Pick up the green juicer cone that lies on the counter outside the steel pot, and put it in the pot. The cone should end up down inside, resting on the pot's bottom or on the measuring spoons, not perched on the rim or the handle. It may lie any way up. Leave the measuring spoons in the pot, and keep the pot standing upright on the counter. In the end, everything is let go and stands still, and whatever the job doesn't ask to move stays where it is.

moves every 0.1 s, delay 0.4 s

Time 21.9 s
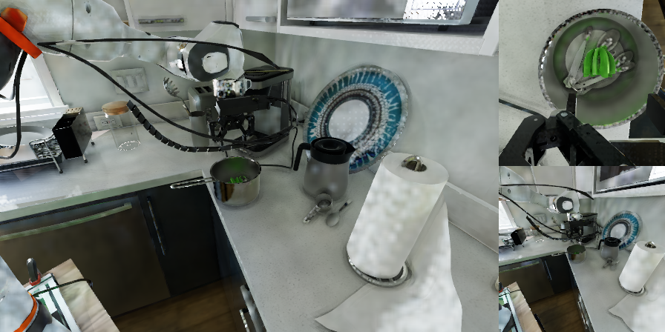C530 R489587429500600500406500466070e401504348

hold
hold
hold
hold
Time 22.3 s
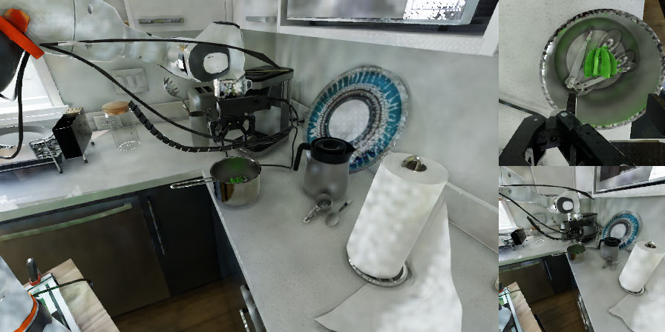C530 R489588429500600499406500466070e401504348

hold
hold
hold
hold
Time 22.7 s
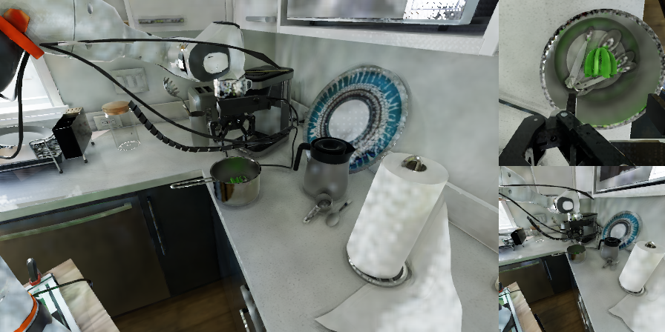C530 R489588429500600500406500466070e401504348

hold
hold
hold
hold
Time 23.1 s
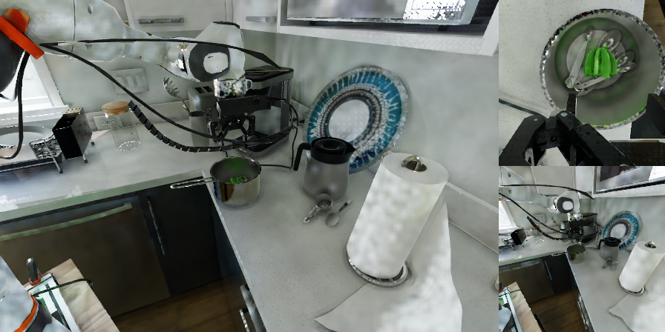C530 R489588429500600500406500466070e401504348

done
